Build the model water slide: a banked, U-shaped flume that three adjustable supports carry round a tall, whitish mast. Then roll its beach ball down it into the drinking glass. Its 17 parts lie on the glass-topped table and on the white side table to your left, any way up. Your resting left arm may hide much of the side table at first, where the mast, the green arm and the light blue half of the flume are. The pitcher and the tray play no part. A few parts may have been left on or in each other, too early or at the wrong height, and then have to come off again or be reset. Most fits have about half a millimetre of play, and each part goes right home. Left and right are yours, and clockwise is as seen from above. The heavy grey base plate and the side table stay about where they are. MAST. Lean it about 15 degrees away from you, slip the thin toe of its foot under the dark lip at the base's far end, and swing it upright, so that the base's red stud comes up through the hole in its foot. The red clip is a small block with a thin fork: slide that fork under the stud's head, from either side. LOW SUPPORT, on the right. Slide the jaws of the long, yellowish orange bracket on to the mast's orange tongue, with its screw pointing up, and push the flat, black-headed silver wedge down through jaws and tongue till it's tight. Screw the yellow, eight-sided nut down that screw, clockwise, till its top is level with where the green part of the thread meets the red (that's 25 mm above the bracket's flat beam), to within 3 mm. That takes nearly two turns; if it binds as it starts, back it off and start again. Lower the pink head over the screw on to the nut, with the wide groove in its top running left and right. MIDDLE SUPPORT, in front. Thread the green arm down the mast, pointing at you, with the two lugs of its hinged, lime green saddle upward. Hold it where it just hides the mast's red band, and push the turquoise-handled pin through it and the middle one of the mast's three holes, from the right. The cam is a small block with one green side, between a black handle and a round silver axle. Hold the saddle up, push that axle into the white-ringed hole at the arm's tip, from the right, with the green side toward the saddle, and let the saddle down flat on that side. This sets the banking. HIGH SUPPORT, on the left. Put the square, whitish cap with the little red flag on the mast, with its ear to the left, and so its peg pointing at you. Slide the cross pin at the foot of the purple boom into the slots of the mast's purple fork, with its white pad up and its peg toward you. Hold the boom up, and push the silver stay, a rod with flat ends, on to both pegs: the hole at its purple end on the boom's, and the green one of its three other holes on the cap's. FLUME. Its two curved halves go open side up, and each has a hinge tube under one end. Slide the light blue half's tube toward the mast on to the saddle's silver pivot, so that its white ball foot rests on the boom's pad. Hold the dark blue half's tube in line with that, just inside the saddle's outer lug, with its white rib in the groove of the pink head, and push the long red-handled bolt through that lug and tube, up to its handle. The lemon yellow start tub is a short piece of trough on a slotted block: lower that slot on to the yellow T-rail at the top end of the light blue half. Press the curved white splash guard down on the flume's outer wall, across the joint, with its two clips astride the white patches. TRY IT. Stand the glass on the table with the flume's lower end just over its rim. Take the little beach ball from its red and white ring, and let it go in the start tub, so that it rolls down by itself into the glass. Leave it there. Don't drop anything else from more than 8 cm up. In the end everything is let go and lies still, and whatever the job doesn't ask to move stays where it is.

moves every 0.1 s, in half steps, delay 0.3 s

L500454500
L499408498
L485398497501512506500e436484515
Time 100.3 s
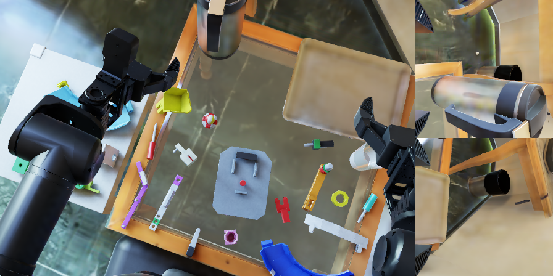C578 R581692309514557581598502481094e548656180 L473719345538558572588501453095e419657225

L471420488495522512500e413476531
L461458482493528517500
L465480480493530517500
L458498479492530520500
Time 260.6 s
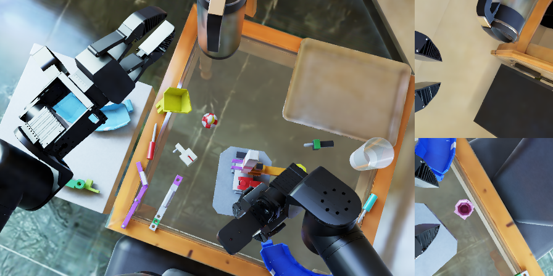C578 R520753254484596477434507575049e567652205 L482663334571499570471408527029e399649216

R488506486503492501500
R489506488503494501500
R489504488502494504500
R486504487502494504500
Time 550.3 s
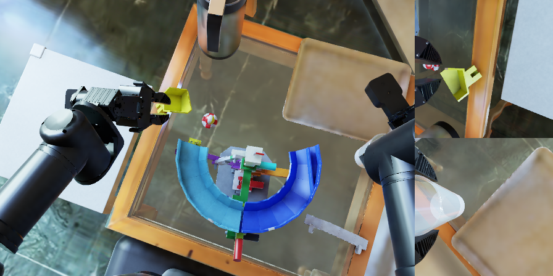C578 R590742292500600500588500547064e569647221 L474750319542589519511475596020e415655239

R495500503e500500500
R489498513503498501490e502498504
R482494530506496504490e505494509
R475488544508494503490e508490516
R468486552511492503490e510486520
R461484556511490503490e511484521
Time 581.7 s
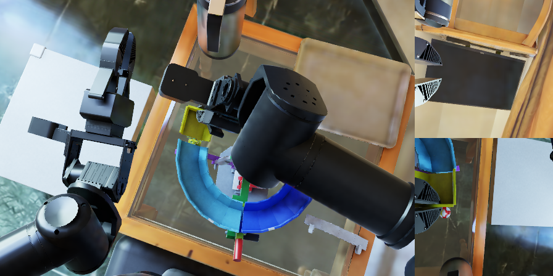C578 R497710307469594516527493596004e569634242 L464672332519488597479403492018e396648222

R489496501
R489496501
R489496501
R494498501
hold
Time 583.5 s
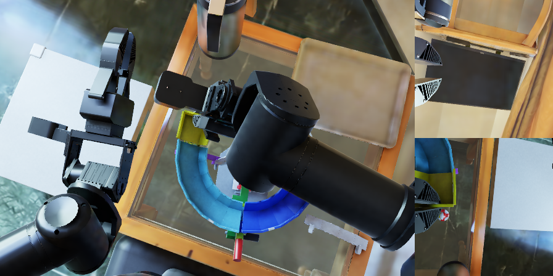C578 R495712306469594516525492596004e568635241 L464672332519488597479403492018e396648222

R504510500
R503506501
R503504501
hold
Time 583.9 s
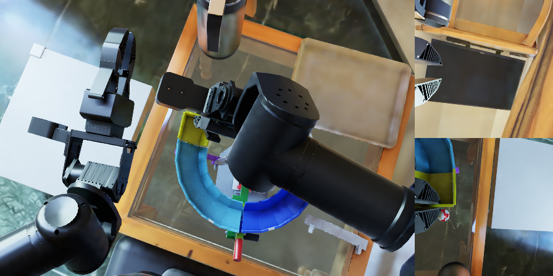C578 R495713306469594516525492596004e568635241 L464672332519488597479403492018e396648222

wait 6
R502502499
R501504502
R499506503500498500497
R498506501
R500504500
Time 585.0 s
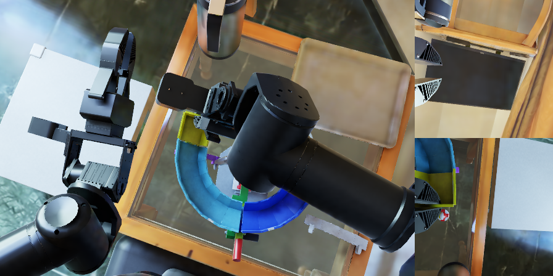C578 R495714306469594516526492596004e568635241 L464672332519488597479403492018e396648222

R502504499
R504504498
R504504495
R502506495
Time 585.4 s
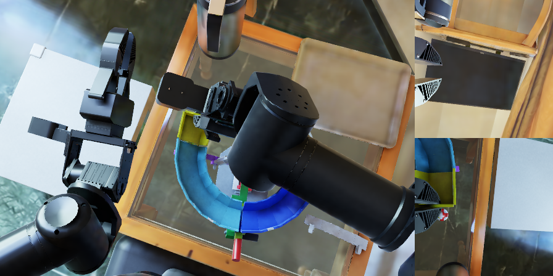C578 R495715306469594516525492597004e568635241 L464672332519488597479403492018e396648222

R502506495
R500508496
R500508496
R501508497
R501508497
R503510496
R502512495
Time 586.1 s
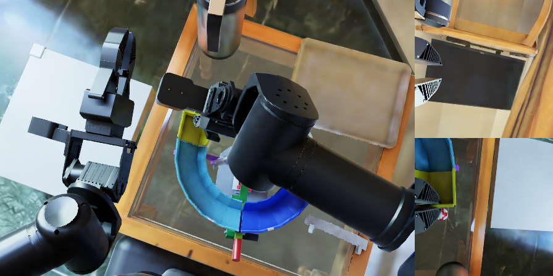C578 R495715307469594516525491596004e568635241 L464672332519488597479403492018e396648222

R503514492
R502516490
R502514490
R501512488
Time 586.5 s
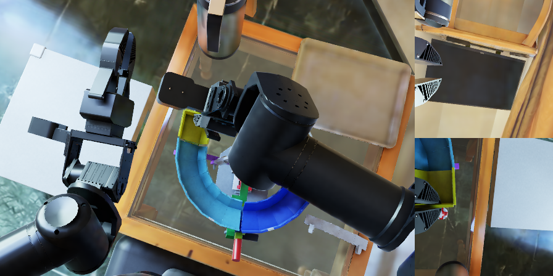C578 R495716307469593517525491596005e567636241 L464672332519488597479403492018e396648222

R501510488
R501510488
R501510488
R501510488
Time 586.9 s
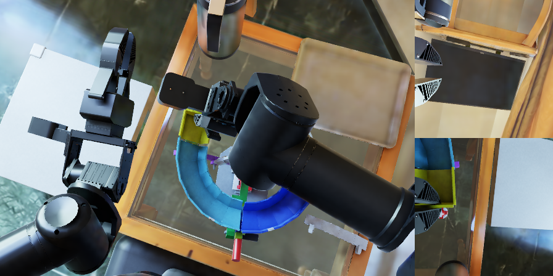C578 R495716308469593517525491596005e567636241 L464672332519488597479403492018e396648222

R501510488
R501508488
R501508488
R501508488
R501508488
R501508488
R501508488
R500508491
R500508491498502501496
R499506494
R500504496500502500496
R498498501503502501496
R499496503
R501496502
R504496503
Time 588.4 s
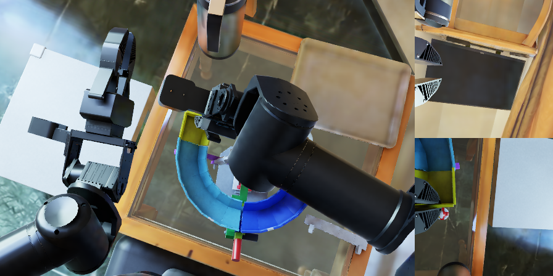C578 R495718307469593518526491596005e567636240 L464672332519488597479403492018e396648222

R502496499
R499496498
R499498503
R500498504
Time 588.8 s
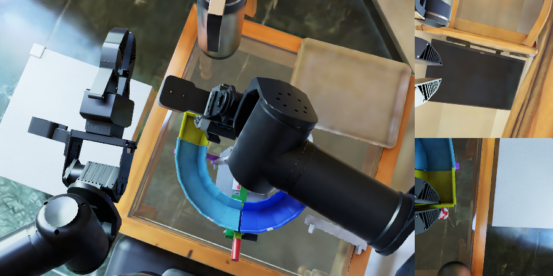C578 R495717307469593518527490596005e567637240 L464672332519488597479403492018e396648222

R500500504
R499504503
R500506500
R500508500
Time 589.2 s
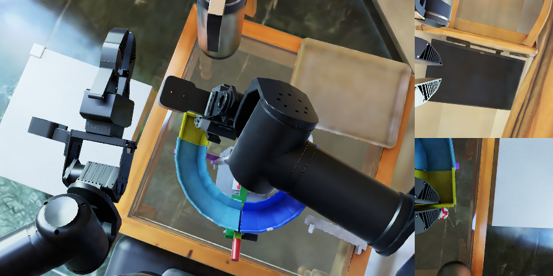C578 R495718307469593518527490596004e567637239 L464672332519488597479403492018e396648222

R502506499
R501504497
R501504497
R501504497
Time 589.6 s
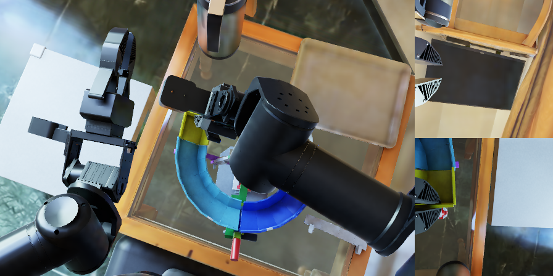C578 R495718308468593519527490596005e567637239 L464672332519488597479403492018e396648222

R501504497
R501504497
R501504497
R501504497
R501504497
R501504497
R501504497
R501504497
R501504497
R501504497500500500516
R501504497500500500516
R498500496500500500512
R498496501500500500505
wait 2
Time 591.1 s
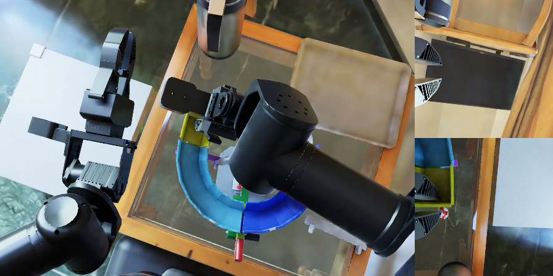C578 R496719307469593519527490596017e567637239 L464672332519488597479403492018e396648222

hold
R506472495
R515448490
R538438500502502499521
R551440507503502496521
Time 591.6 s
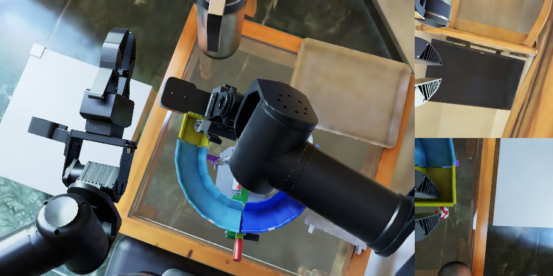C578 R495718307469593518527490596019e568637239 L464672332519488597479403492018e396648222

R561452518504502494515
R562464524505504493506
R561474523503504492500
R540484513
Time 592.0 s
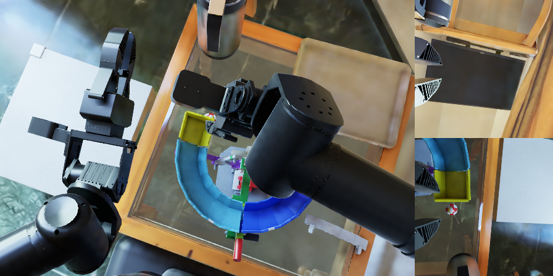C578 R503707307471594519527489596037e575633239 L464672332519488597479403492018e396648222

R533486512503502496500
R534488509503502496500
R535486511
R528488510500502496500
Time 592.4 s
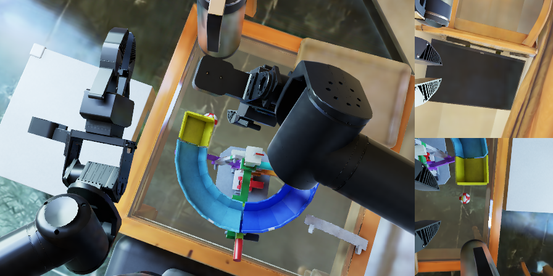C578 R512702310475594522528486595040e580628240 L464672332519488597479403492018e396648222

R522490509
R517494507501502497500
R519496506
R519496506
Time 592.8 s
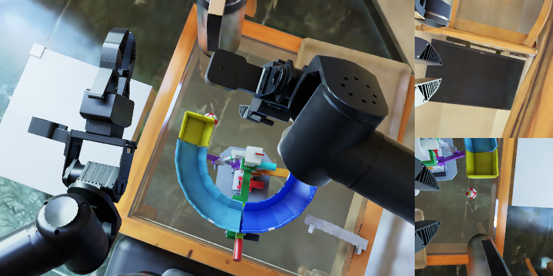C578 R518699312477595522529485595040e583626240 L464672332519488597479403492018e396648222

R519494506501502497500
R518494504
R513496503
R509500500
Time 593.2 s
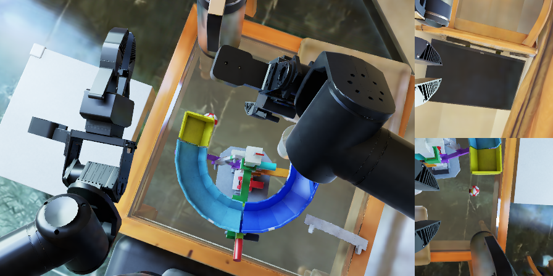C578 R520698313478595523529484594040e584625240 L464672332519488597479403492018e396648222

R504500500
R504500500
R505500502
R505500502
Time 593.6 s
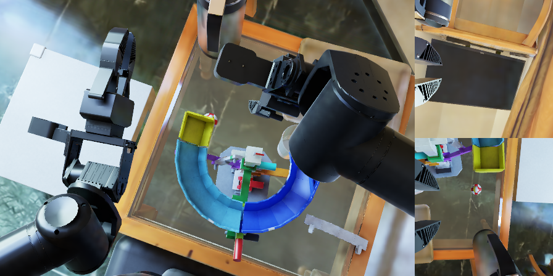C578 R522698314479595523530484594040e584624240 L464672332519488597479403492018e396648222

R504500500
R498502501503500501500e501502497
R485502506503500505500e496506497
R465502507504500512500e493514495
R446500514507502519500e486522491
R425498516509504527500e481528489
R417492522512508532500e477532485
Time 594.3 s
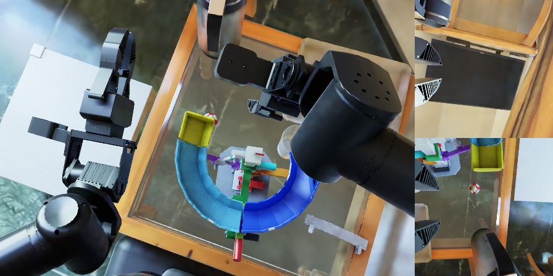C578 R521698315477594525530483594040e584625239 L464672332519488597479403492018e396648222

R412484530512512537500e475538482
R410476535513516543500e470540477
R417466545516524548500e469544471
R434458552515534551500e467546467
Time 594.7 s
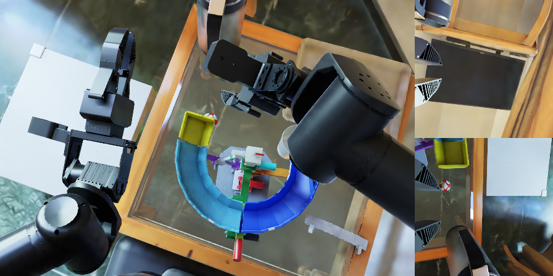C578 R507697319461586534538482591040e581631236 L464672332519488597479403492018e396648222

R454452560513542552500e463546463
R485452566510552554500e459546460
R522460570506562555500e458544454
R563478566501570554500e458542449
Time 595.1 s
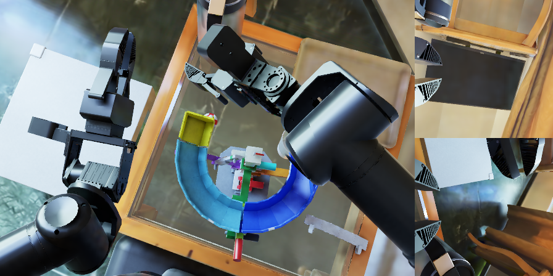C578 R493689330444563553561489578040e576639230 L464672332519488597479403492018e396648222

R603502555493578551500e456540446
R635532536485584550500e456536444
R664564508479590547500e456532441
R682602469470592542500e457528439
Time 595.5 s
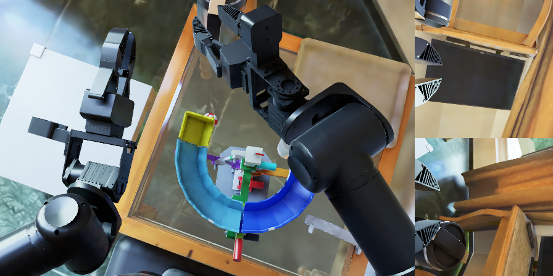C578 R502681344456540581590516541040e568648220 L464672332519488597479403492018e396648222

R683630428465592541500e456524437
R676654387459592539500e456520437
R653666347454590537500e457516439
R627668313450584535500e459512442
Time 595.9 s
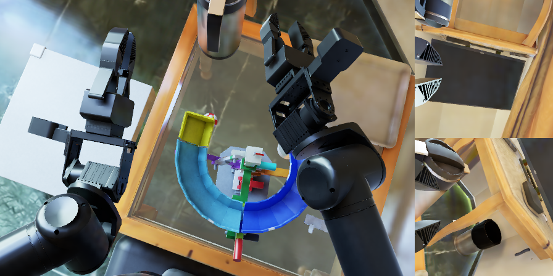C578 R538696343501547588585546474040e560654208 L464672332519488597479403492018e396648222

R594658294449578533500e463508445
R565642282450572530500e465504449
R534620287453564526500e467502454
R511598299456558525500e472500458
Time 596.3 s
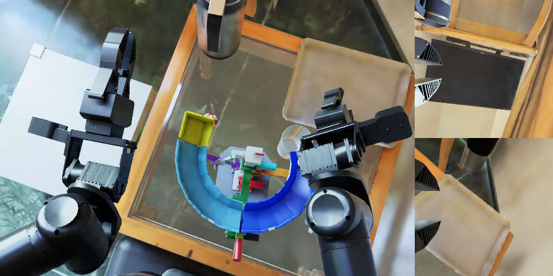C578 R570729310534577554535543417040e552657196 L464672332519488597479403492018e396648222

R493574324464548521500e475498465
R485554357471538517500e478498471
R480536396478528514500e483498480
R483520441488516508500e489498488
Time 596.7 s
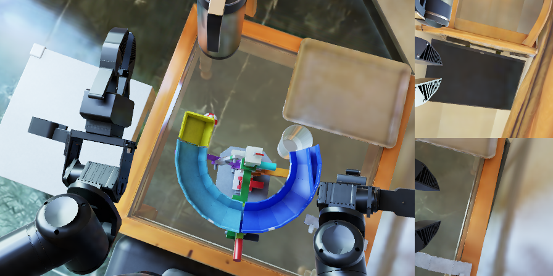C578 R578752268533594509488514402040e547657187 L464672332519488597479403492018e396648222

R486510478496506505500e493500495
R490504494
R490502498
R489502501
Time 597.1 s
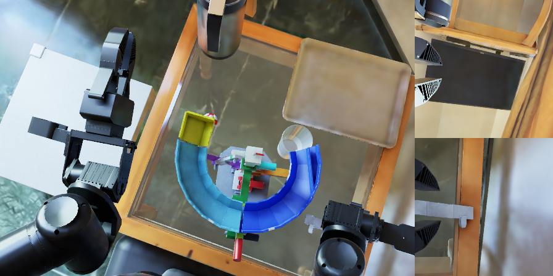C578 R577758249527596492471500404040e545657183 L464672332519488597479403492018e396648222

R489502501
R489502501
R493500499
R496500500
hold
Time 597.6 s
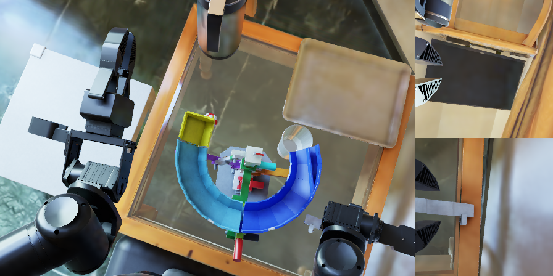C578 R576758249526596491470499404040e545657183 L464672332519488597479403492018e396648222

hold
hold
hold
R503516496
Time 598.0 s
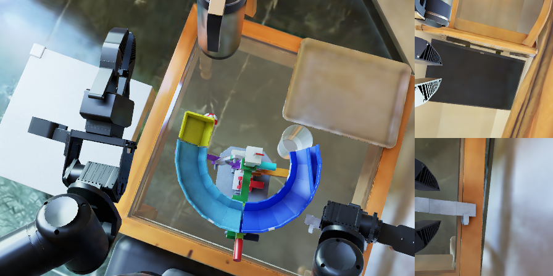C578 R576758249525596491470499404040e544657184 L464672332519488597479403492018e396648222

R506528495500502500500
R509528495498504501500
R509522500e532500515
R508518503e539498511
R518512500
R513512498
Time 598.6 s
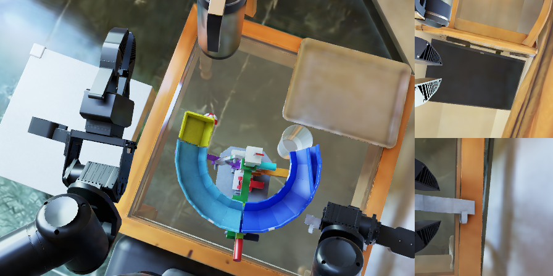C578 R575763248524597490468498405040e545657186 L464672332519488597479403492018e396648222

R513512498
R513512498e527498509
R509510500e531496509
R516504501500496496460
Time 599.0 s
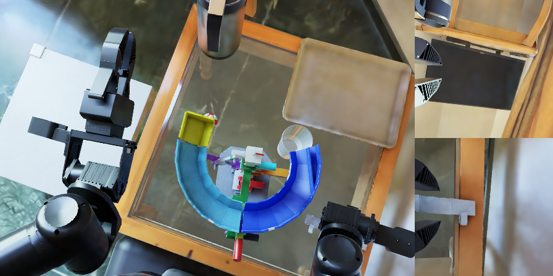C578 R576766248524597490468498405040e549657188 L464672332519488597479403492018e396648222

R512500501501498497460
R511498499501500497471
R513498498501500497479
R511500499501500497479
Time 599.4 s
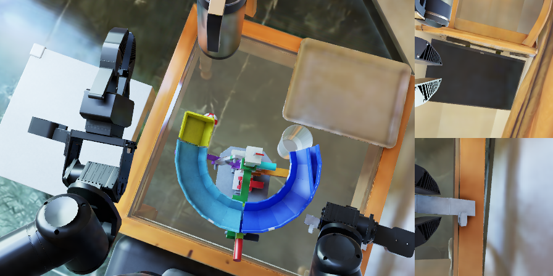C578 R576768248524597490468498405026e552657189 L464672332519488597479403492018e396648222

R511498499499500498479
R508498498
R507498501
R503500501
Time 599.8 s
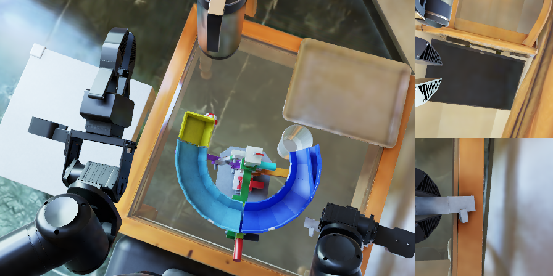C578 R577768248524597490468499405023e552657189 L464672332519488597479403492018e396648222

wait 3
L509488504507506505500e495498512
L536460509527522518500e479490538
L568438505550546535500e459476573
L587444489562564551500e445458598
